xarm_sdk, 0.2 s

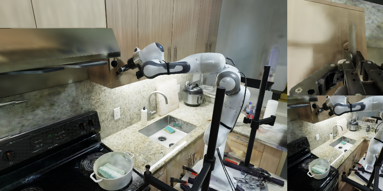R 614 224 694, 81 26 -53, -31 95 -1, 13. Camera -334 938 977, 66 -66 -36, -71 -71 0
arm.set_servo_cartesian([614.1, 223.8, 694.5, -179.3, 57.8, -161.2])
arm.set_gripper_position(126)

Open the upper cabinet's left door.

arm.set_servo_cartesian([568.6, 210.7, 694.5, -179.3, 57.5, -155.6])
arm.set_gripper_position(4)
